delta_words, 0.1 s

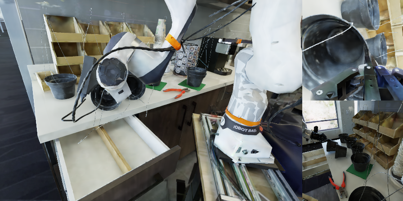R -170 259 649, -25 42 87, 14 -88 46, 2. Camera 396, 4 47 88, 100 -9 0

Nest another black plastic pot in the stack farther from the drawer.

R up 1 near 1 tipaway 0 close 1
